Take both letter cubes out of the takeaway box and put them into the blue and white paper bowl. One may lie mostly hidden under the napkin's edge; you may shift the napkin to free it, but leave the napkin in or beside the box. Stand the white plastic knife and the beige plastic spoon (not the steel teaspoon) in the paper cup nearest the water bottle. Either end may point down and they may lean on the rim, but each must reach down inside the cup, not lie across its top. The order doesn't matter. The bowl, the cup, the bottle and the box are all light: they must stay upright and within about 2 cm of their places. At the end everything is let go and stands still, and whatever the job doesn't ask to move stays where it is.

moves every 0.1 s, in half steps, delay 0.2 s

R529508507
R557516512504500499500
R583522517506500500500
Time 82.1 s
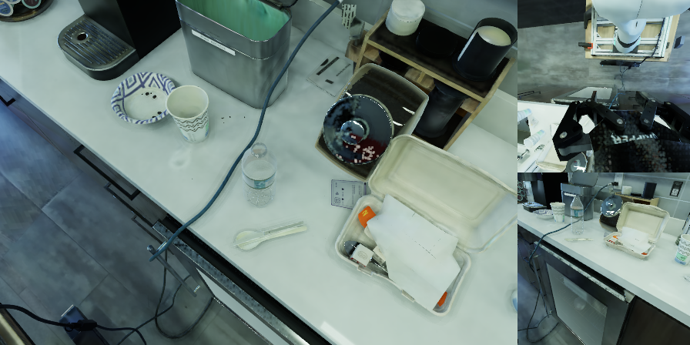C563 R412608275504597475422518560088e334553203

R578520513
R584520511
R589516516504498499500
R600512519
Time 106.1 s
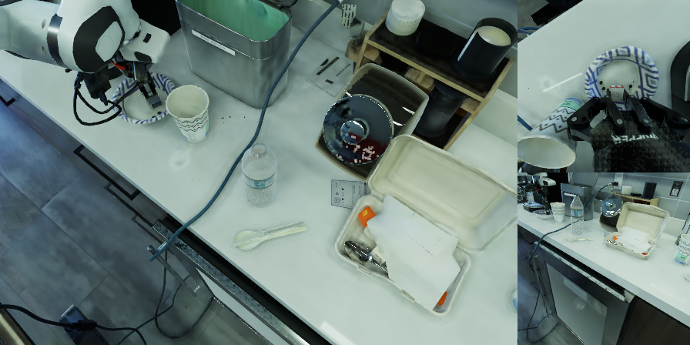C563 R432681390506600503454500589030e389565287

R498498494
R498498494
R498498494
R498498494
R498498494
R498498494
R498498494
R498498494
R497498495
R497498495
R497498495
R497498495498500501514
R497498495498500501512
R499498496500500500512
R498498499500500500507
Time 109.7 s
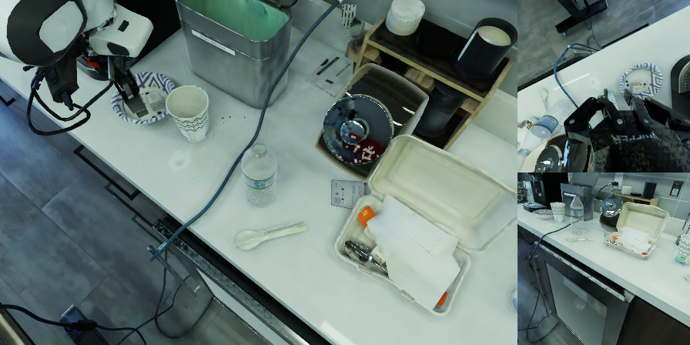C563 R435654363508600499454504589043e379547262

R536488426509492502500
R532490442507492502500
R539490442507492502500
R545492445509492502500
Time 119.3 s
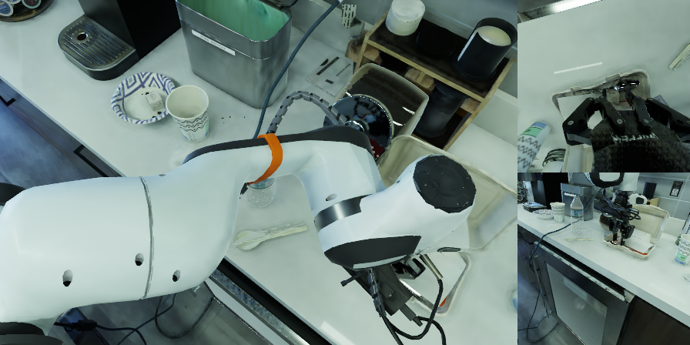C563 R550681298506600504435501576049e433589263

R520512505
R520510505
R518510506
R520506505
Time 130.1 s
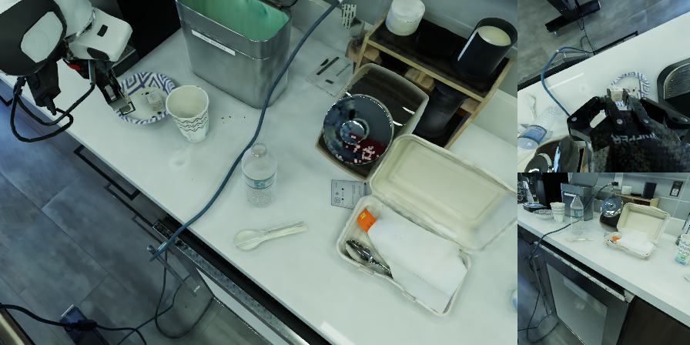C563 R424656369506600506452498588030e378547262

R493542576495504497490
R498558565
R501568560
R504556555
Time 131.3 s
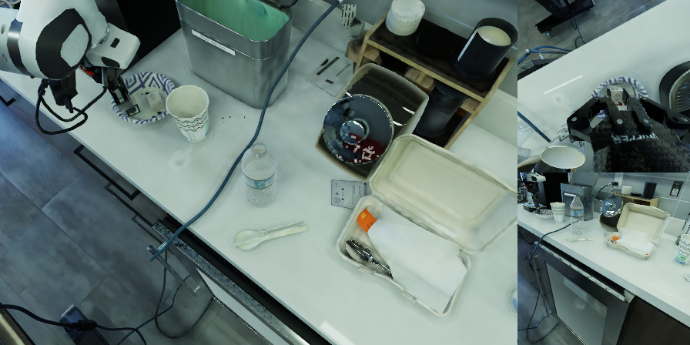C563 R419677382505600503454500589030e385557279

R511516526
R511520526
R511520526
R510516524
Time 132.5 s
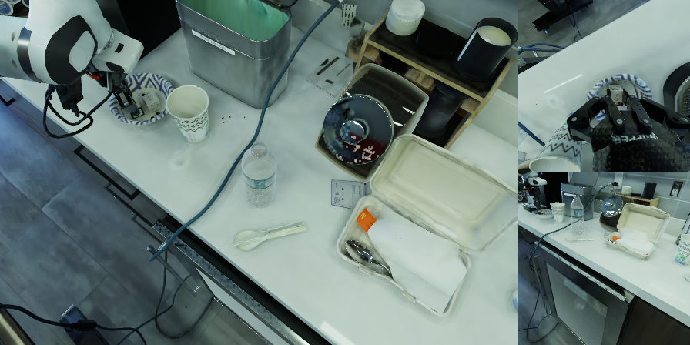C563 R420682385507600504454500589030e386560282

hold
R499496496
R498496492
R498496492
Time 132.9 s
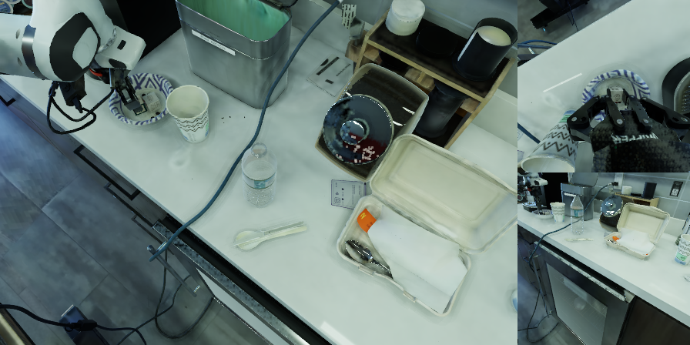C563 R421682387508600504454500589030e386561283

R498496494
R497496497
R497496497
R497496497
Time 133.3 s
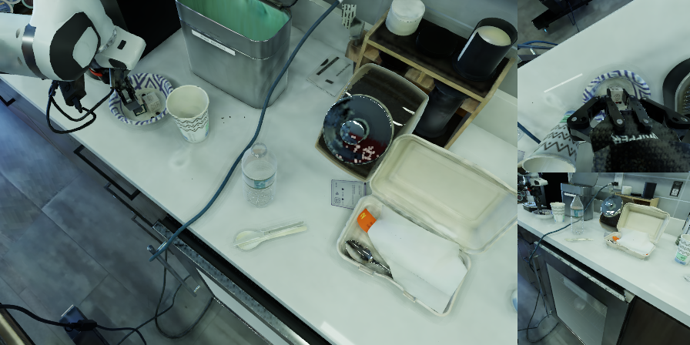C563 R421682386507600503454500589030e386561283

R499496496
R499496496
R499496496
R499496496
R499496496
R499498496
hold
R497502497
R497502497
R497502497
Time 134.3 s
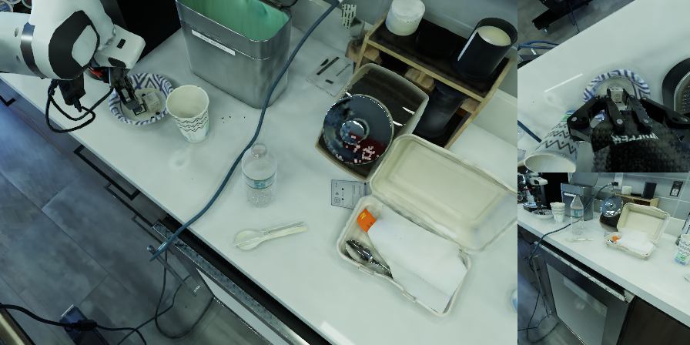C563 R421682386508600503454501589030e386561283

R497502497500500500514
R498500499502500499513
R500500500502500499513
R501498502502500499507
hold
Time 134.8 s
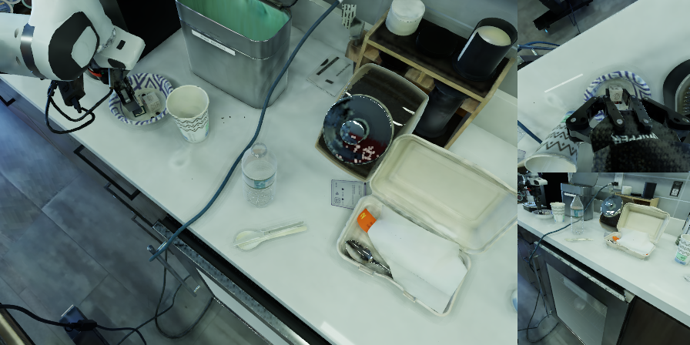C563 R421682386507600503454501589039e386561283

hold
hold
hold
hold
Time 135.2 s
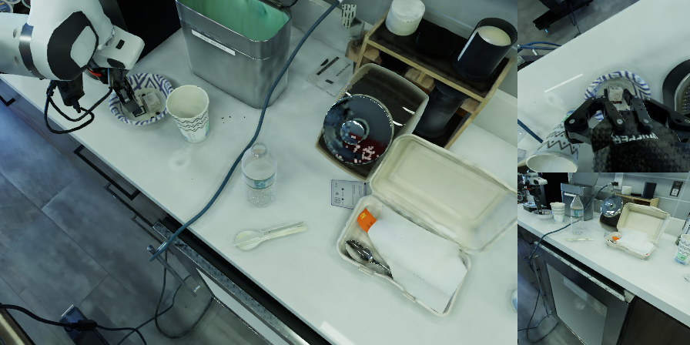C563 R421681386508600503454501589042e386560282

hold
hold
hold
hold
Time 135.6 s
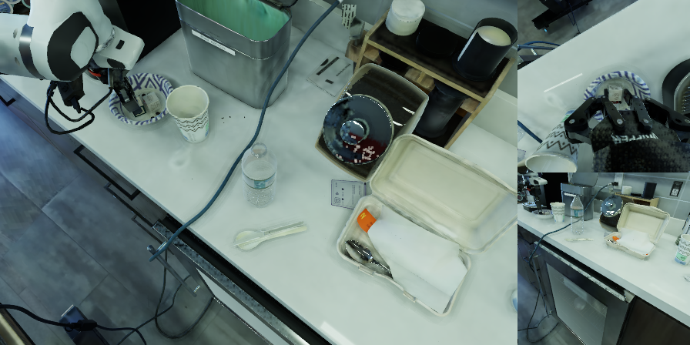C563 R421682386508600504454500589042e386560282

R499454496
R498408492
R507376463
R516360434497502505500
R524390411496502509500
R529428397495500512500
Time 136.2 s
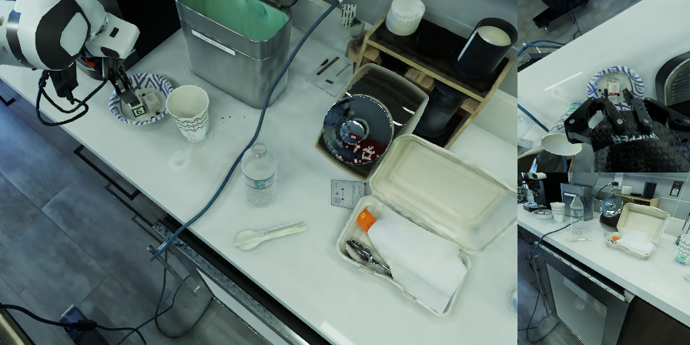C563 R422671385509599505455500589042e384557278

R530460393495498512500
R518484419495498512500
R518488421497496511500
R522488420497496511500
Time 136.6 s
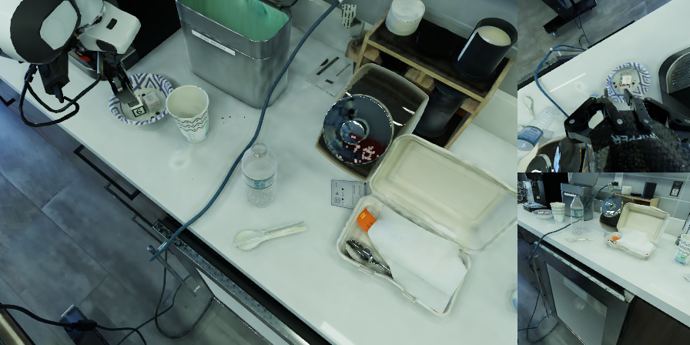C563 R428659373508600504458500591042e381550267

R530484411497498511500
R524484427499498511500
R526482427499498511500
R530482424499496511500
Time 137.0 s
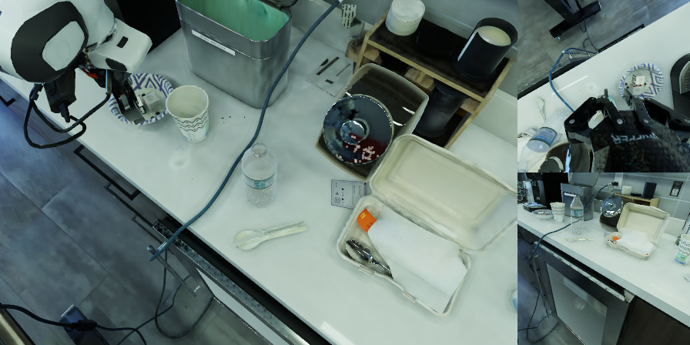C563 R433658362505600502459500591042e380547261

R536484416499496513500
R528486433499496511500
R532486432499498511500
R532488432499498513500
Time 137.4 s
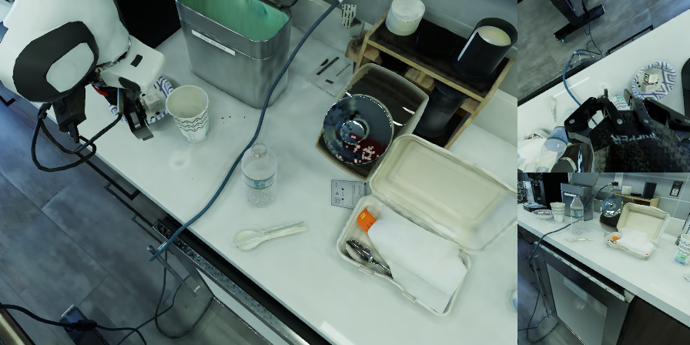C563 R439657352502600502460499592042e379545256

R538488426499498513500
R532488440501498512500
R536488439501498512500
R538490438501496512500
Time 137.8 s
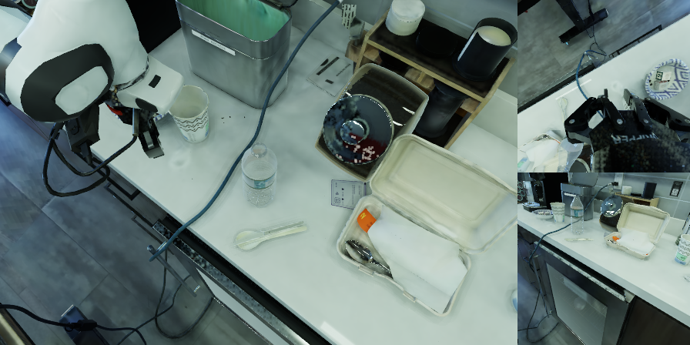C563 R446656342500600501462499592042e379544253

R544490431499496513500
R533490446501496510500
R537490445501498510500
R539492442501498512500
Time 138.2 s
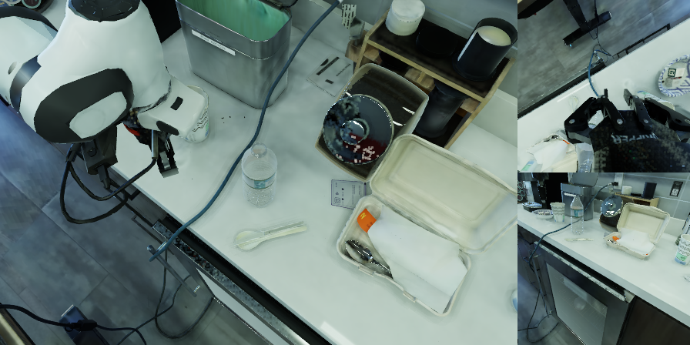C563 R453656332497600500463499593042e380544251

R547492434501498512500
R538490449503496512500
R545490451503496512500
R550490454503498512500
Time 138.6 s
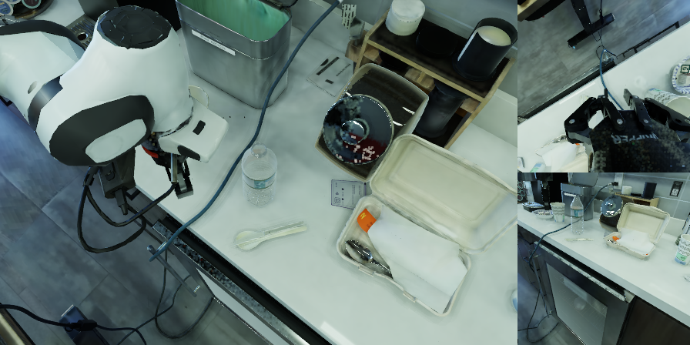C563 R460656322495600499465499594042e381544249

R561492449502498514500
R552492463501498512500
R562498467501496512500
R568504470501496512500
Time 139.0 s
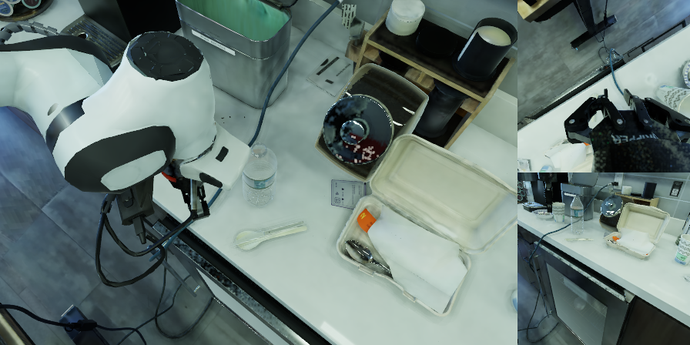C563 R468655311492600499466498594042e383544248

R580508465502498514500
R568508476501498512500
R575512478501498512500
R581514485501496512500
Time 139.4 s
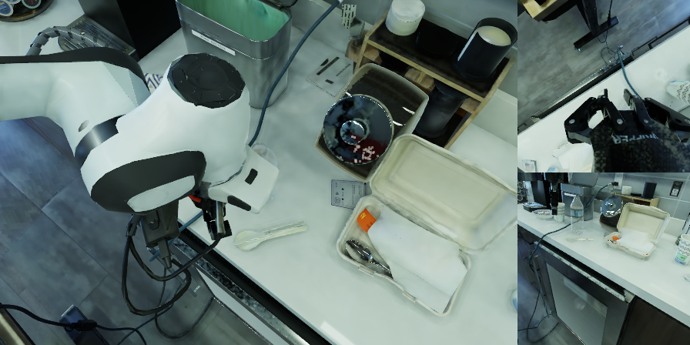C563 R475655305489599498468498595042e386545249

R592516482502496514500
R578514490503496512500
R586520496503498512500
R590524503504498514500
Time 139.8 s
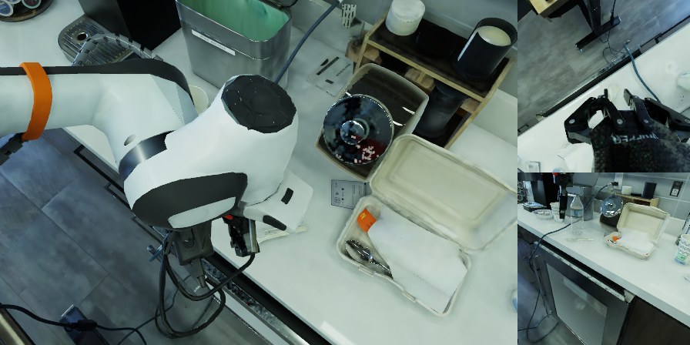C563 R485657300487599498469498595042e393548252

R599528507502498514500
R583526509503496512500
R581538524503496512500
R576548538503496510500
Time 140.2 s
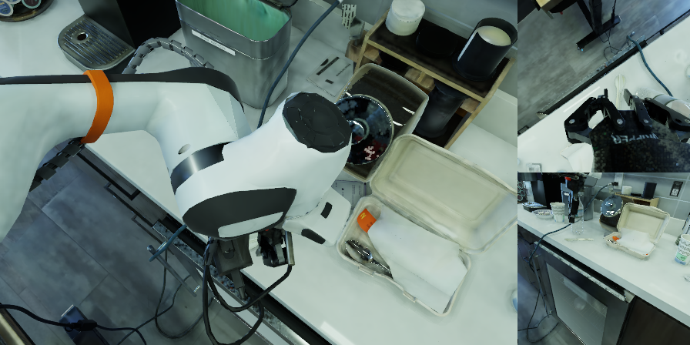C563 R496660298484599498471497596042e402553255

R576550546503496510500
R560540540503494510500
R546538542504494509500
R536534542504494507500
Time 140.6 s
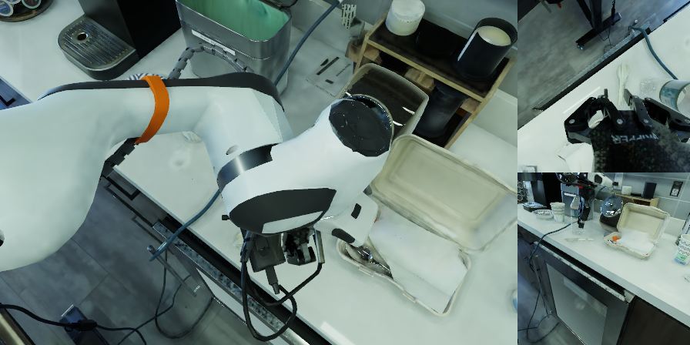C563 R505666300482598497472498596042e411561260

R530532544506494507500
R524528543506494507500
R521526540504496507500
R516518531504496507500
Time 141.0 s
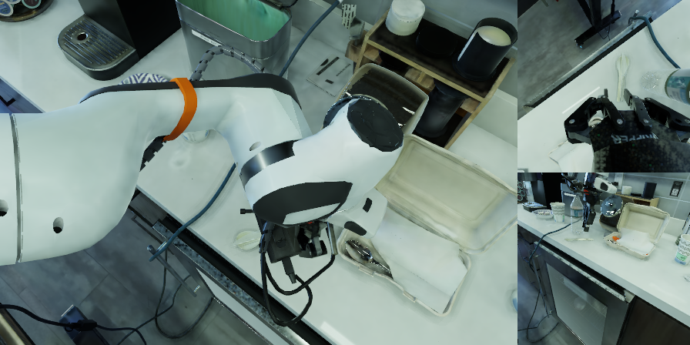C563 R509671304481598497471498596042e416566263

R514516529503498505500
R512514528503498505500
R510514530503498505500
R509516533503498505500
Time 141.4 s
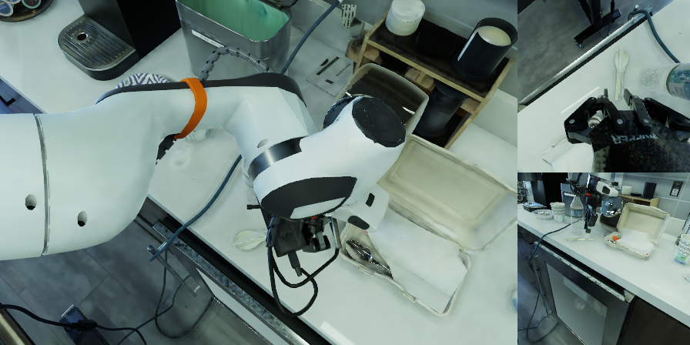C563 R510673307481598497470498595042e418569265

R509518533503498505500
R508516529503500505500
R506512523503500505500
R506508521503500505500
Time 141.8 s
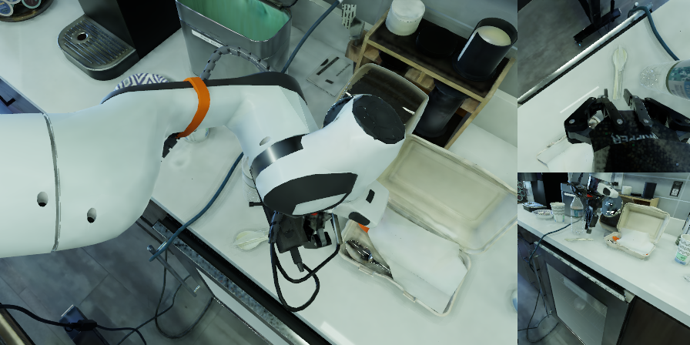C563 R511674309481598497469497595042e419571266

R505506519503500505500
R505504519503500505500
R503504518503500505500
R504504515
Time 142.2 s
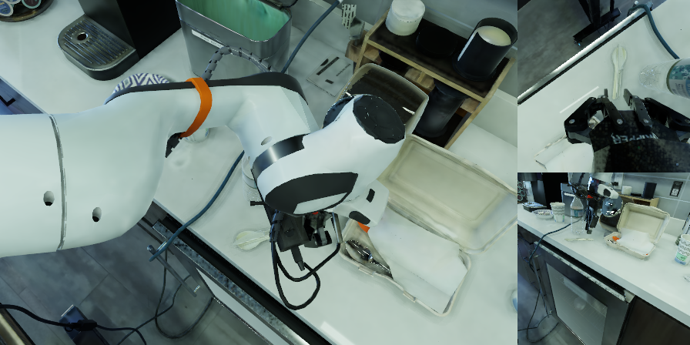C563 R511675310480598497470497595042e420572266

R505504511
R505502505
R502498501
hold
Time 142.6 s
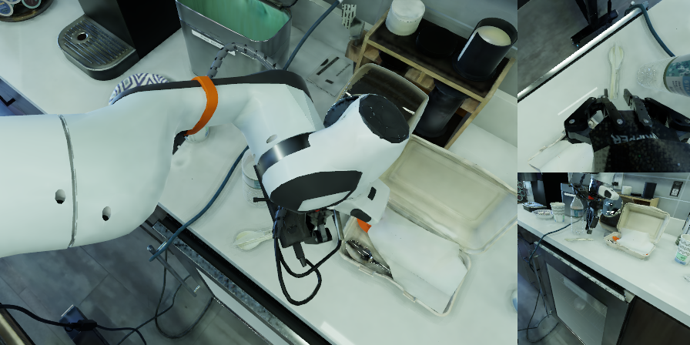C563 R511676312478598498470495595042e421574267

R499496498
R499498496
R499498496
R499498496
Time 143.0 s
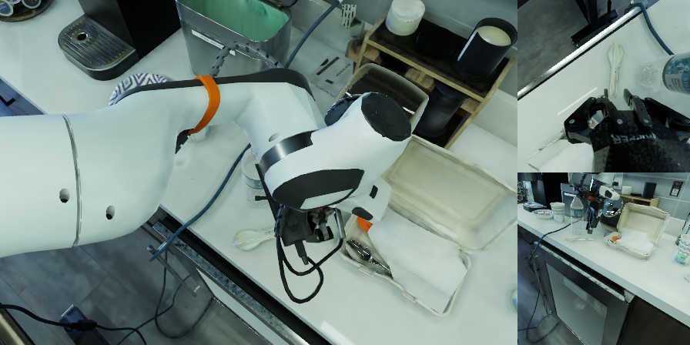C563 R512676312478598498470495595042e421574267

R499498496
R497498497
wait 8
R498504501
R498510501
R499514502
R501518504
R503522505500502500500
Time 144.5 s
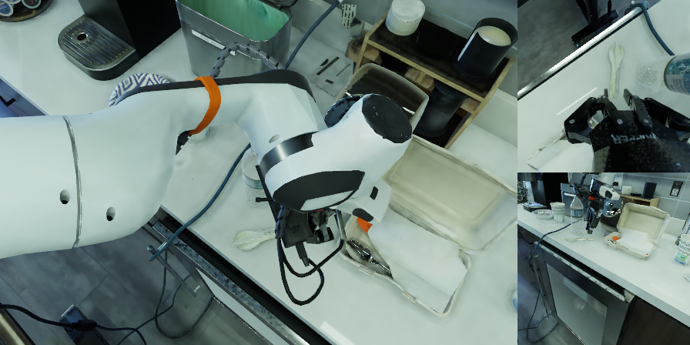C563 R512676312478598498470495595042e421574267

R506522507
R508526508
R513530509
R513532509
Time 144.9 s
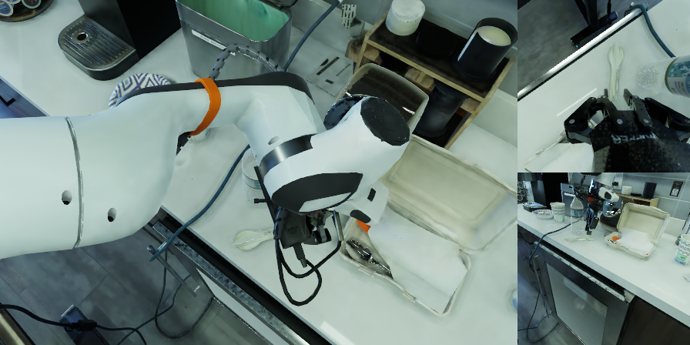C563 R511677312477597498470495595042e421574267

R515534510
R517534510501504496500
R519532509501504496500
R519534509501504496500
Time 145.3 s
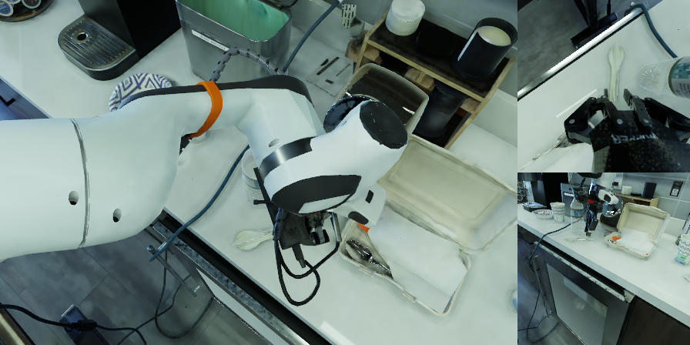C563 R510679312476597498470495595042e422575267

R519534508501504496500
R517532508
R517530508
R517530508
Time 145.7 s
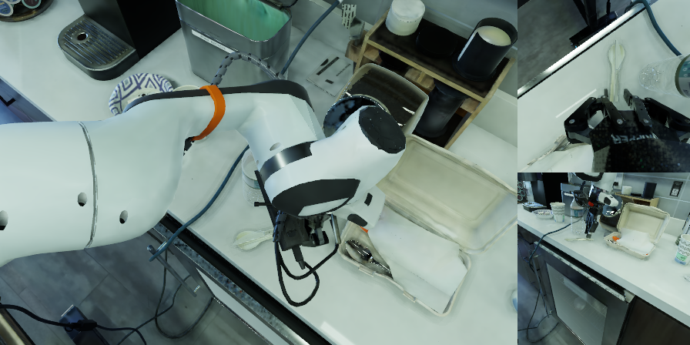C563 R510682312476597498470494595042e422576268

R517528508
R517526508
R515526509
R515526509
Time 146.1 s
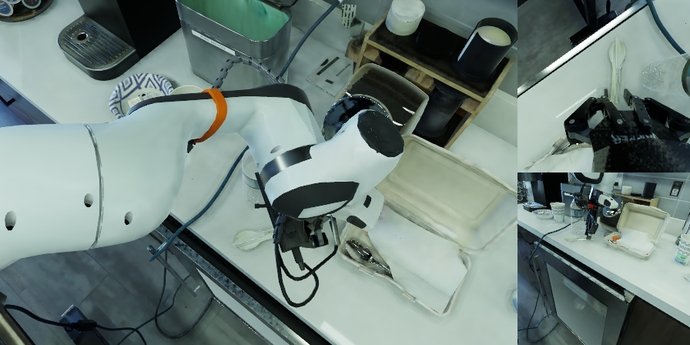C563 R511684312476597498471494595042e423577268

R514526507
R516526506
R516526506
R516526506
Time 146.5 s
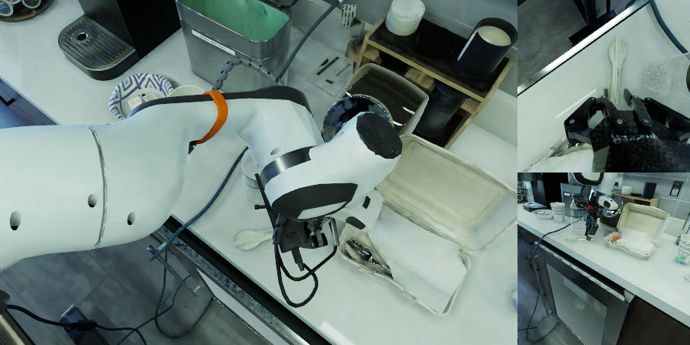C563 R510685312476597498471494595042e423577268

R515526509
R515526509
R515526509
R516526506
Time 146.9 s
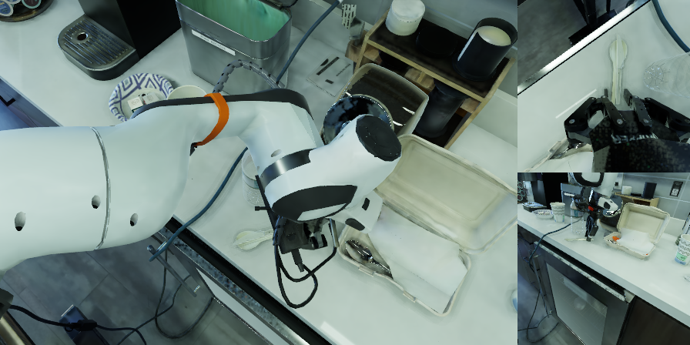C563 R511686312476597498471494595042e423578268

R516524506
R500500500500500500500
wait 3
R500500500500500500460
R500500500500500500460
